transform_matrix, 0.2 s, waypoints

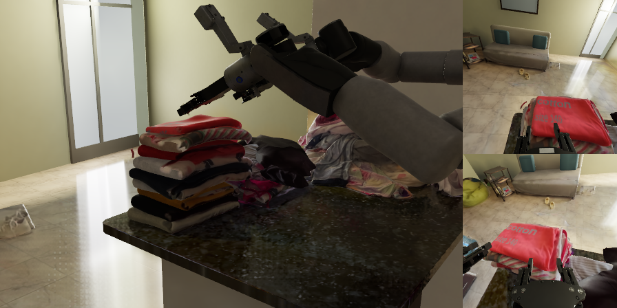R 626 -83 293, 84 -3 -54, -14 -98 -16, 47. L 705 82 286, 79 -38 -49, -37 -92 12, 47. Camera 372 1028 443, 24 -94 -26, -97 -25 0
right matrix: 0.519 -0.137 0.844 0.626 -0.211 -0.977 -0.030 -0.083 0.828 -0.162 -0.536 0.293; gripper: 0.047
left matrix: 0.495 -0.368 0.787 0.705 -0.082 -0.922 -0.379 0.082 0.865 0.123 -0.486 0.286; gripper: 0.047

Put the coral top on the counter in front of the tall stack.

right matrix: 0.517 -0.142 0.844 0.627 -0.211 -0.977 -0.035 -0.083 0.830 -0.160 -0.535 0.293; gripper: 0.048
left matrix: 0.494 -0.367 0.788 0.706 -0.082 -0.922 -0.378 0.084 0.866 0.122 -0.486 0.287
